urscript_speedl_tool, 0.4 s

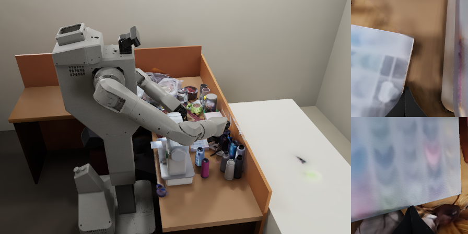R 223 1306 1620, -34 89 31, 0 -33 94, 0. L 88 1318 1614, 21 72 -66, -95 -1 -32, 0. Camera 1334, 0 56 83, 100 0 0

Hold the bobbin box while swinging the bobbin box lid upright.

speedl(in_tool([-0.009, -0.002, -0.004, 0.00, 0.00, 0.00]), a=5) # right
rq_move(255) # right
speedl(in_tool([0.029, -0.002, -0.026, 0.13, 0.03, -0.14]), a=5) # left
rq_move(255) # left
